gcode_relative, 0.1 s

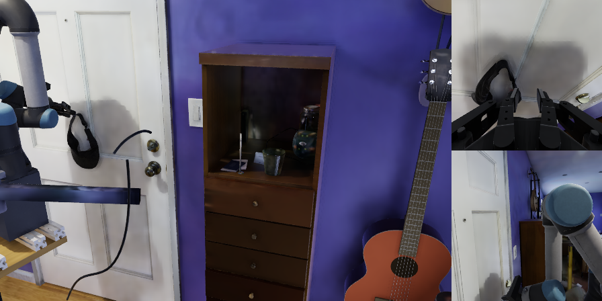R -237 417 83, 5 86 -51, 93 15 34, 30. Camera 1214 -542 493, -51 79 -35, 84 54 0

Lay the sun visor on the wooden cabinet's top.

G91 G1 X-5.8 Y2.3 Z-5.9 A1.5 B-1.0 C1.5 S30.2
